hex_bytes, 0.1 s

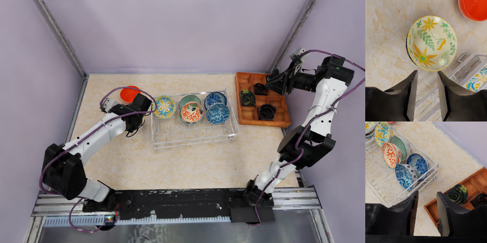R 357 587 530, -76 32 57, 61 2 79, 30. L -220 772 456, -45 71 53, 47 -32 82, 27. Camera 924, 2 86 51, 100 -2 0

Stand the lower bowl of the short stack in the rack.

800800800800800800AB58157CB8468347E97A8B67
